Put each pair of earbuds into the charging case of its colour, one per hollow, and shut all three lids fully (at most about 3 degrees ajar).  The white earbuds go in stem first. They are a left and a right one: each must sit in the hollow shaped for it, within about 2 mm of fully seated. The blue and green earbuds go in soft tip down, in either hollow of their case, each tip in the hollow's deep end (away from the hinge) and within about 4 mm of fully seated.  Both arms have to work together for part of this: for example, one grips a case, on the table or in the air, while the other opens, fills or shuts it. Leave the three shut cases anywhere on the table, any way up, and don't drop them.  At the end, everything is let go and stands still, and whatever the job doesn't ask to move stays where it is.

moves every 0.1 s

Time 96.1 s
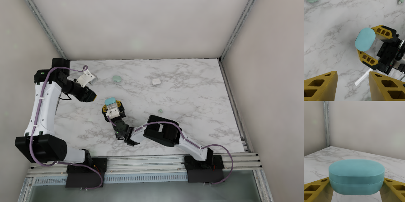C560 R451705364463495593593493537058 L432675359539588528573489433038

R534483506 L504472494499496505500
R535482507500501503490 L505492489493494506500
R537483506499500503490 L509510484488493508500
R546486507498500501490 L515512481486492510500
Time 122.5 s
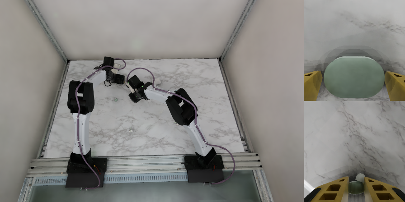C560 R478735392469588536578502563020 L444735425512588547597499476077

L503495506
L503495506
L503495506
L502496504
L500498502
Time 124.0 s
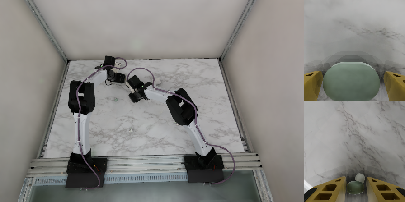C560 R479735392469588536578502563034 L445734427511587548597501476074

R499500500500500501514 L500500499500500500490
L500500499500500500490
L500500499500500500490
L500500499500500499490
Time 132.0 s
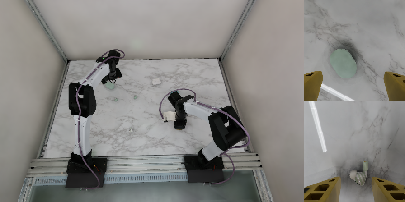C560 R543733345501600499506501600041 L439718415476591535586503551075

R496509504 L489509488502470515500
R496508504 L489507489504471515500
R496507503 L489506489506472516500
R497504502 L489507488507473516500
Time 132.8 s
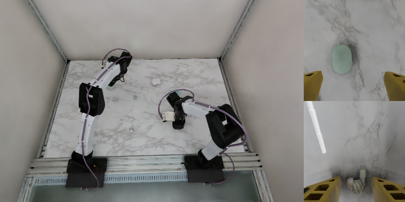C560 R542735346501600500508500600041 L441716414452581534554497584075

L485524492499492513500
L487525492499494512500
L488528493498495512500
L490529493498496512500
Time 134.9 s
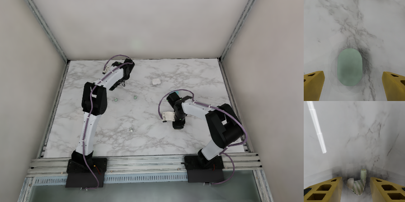C560 R542735346502600499508501600035 L437724412440574531547502588069

R500499500500500500490 L500499499500500500490
R500499500500500500490 L500499499500500500492
R500499501500500500490
R500499501500500500490
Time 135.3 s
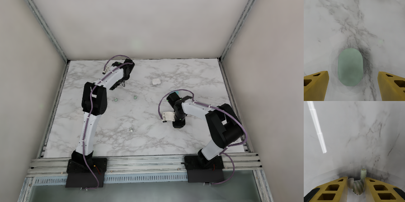C560 R542735346502600499508501600022 L437725412440574531547502588060

R500499501500500500490 L500498500
R500499501500500500490 L500498500
R500499501500500500495 L500498501
R500499501500500500495 L500498501
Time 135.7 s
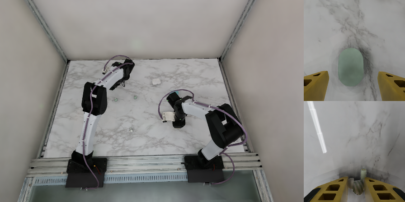C560 R542735346502600499508501600022 L437725412440574530547502588060

R500499501500500500495 L497501501
R500499501500500500505 L493505500500499500500
R497487504500503500500 L490509502
R494475507500505500500 L490510505
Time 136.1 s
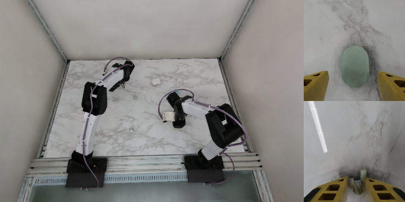C560 R542734346502600498508502600022 L436728410439574529547505588060

R486471516501513501500 L488510509503499498500
R481473521501521501500 L488510511503499498500
R477481520500526500500 L492504511503500498500
R476488518498529500500 L497501509503501499500
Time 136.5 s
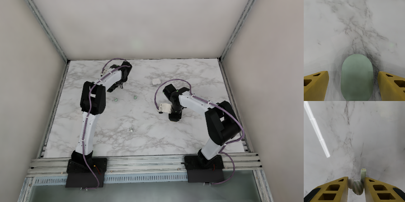C560 R536726353501600499524501597022 L433730411439574528545503589060

R476491517499530500500 L499501506
R476492519500531500500 L500500505
R474493519500532501500 L500499505
R473494520500532501500 L500499505
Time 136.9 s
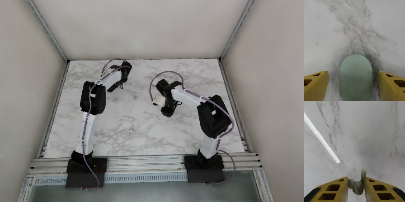C560 R530725358501600498546501589022 L433731412439574529546503589060

R473495519500532501500 L500499504
R472496517500532501500 L499499503
R472498516500532501500 L499499502
R471499515500532501500
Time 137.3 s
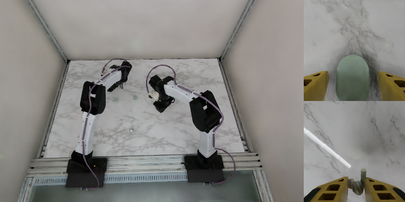C560 R520724365501600498572501570022 L433731413440574530547502588060

R471500514500532501500
R471501514500532501500
R471502513500532500500
R471503512500532500500
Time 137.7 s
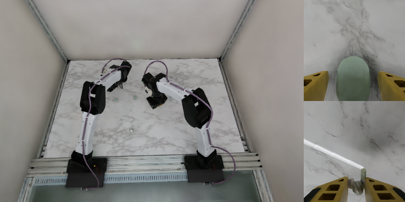C560 R512725369500600498588501547022 L433731413440574530547502588060

R471504510500532500500
R471505509500532501500
R472506508500532501500
R472508508500532501500
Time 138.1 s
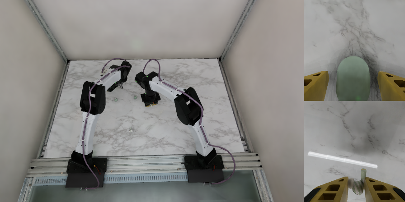C560 R503727372500600498598501521022 L433731413440574530547502588060

R474510506500530500500
R476511504500527500500
R480510502500524500500
R486507501500518501500
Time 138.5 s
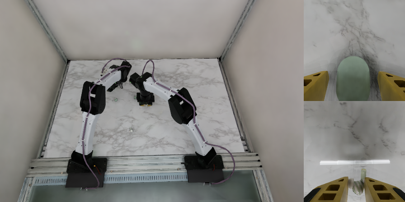C560 R496730373500600498600500498022 L433731413440574530547502588060

R490507501500513501500
R492507502500509501500
R492510502500507501500
R491511502500506501500
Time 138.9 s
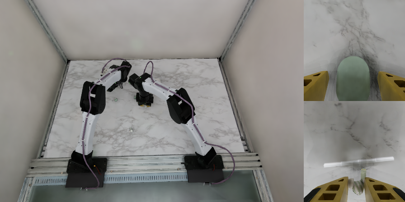C560 R496732373501600497599499490022 L433731413440574530547502588060

R491511501501506502500
R489510502501505502500
R489508503502504502500
R490508503502503502500
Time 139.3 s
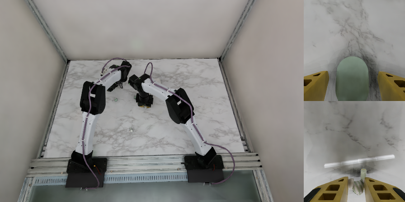C560 R496734372502600496599498487022 L433731413440574530547502588060

R490506504502503503500
R490504505503502503500
R491504505503502503500
R491504505502502503500
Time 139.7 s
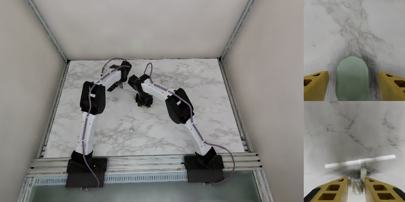C560 R495734372501600497599499486022 L433731413440574530547502588060

R492503503502502502500
R495503502
R496501501
R498500501
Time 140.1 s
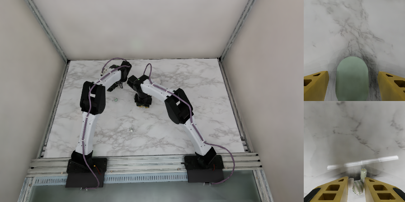C560 R493735373500600498599500484022 L433731413440574530547502588060

hold
hold
hold
R501500500500500500540 L500500499499500500495
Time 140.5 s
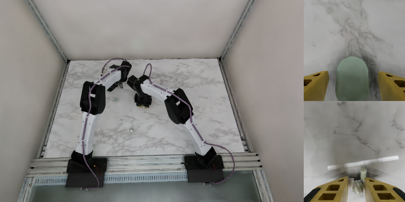C560 R493735373500600498599500484029 L433730413440574530547502588059

R501500500500500500540 L500500499499500500495
R501500500500500500540 L500501499499500500490
R501500500500499500520 L499502498499500500490
R501500500499499500512 L499503498499500500490
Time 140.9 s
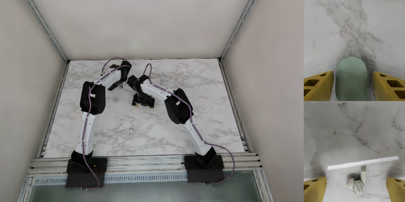C560 R493735373500600498599500484078 L433730413440574531547501588047

L499503498499500500490
L499502498499500500490
L500502498499500500490
L500502499499500500490
